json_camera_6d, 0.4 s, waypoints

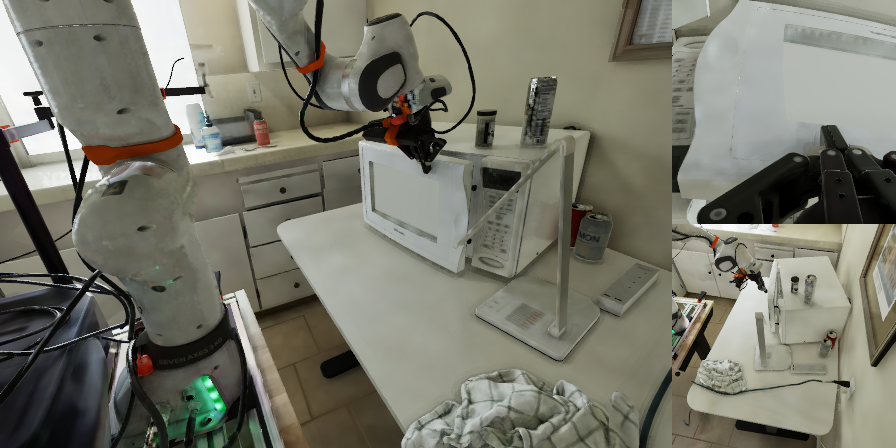R 223 -138 806, 40 67 62, -67 -26 70, 1. Camera 518, -9 -90 -42
{"arm": {"position": [0.223, -0.138, 0.806], "rotation": [-0.631, 0.693, -0.350, -0.668, -0.255, 0.699], "gripper": 0.001}}

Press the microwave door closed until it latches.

{"arm": {"position": [0.258, -0.145, 0.825], "rotation": [-0.636, 0.689, -0.348, -0.667, -0.265, 0.696], "gripper": 0.001}}
